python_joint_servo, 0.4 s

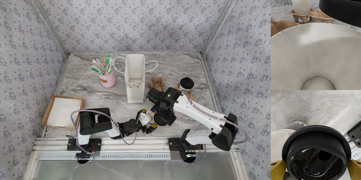R joints 52 73 66 -83 0 96, 117 -153 155, 0 -1 -100, -69 -73 1, 77. L joints -79 112 29 67 -18 -5, 144 -106 61, 50 -83 -26, -86 -52 0, 83. Camera -166 -11 952, 50 1 -87, 0 -100 -1
right.servo_j([0.911, 1.275, 1.147, -1.453, 0.000, 1.678])
right.gripper.move(0.077)
left.servo_j([-1.378, 1.954, 0.500, 1.175, -0.313, -0.086])
left.gripper.move(0.083)

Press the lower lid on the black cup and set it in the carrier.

right.gripper.move(0.072)
left.servo_j([-1.391, 1.912, 0.469, 1.160, -0.326, -0.087])
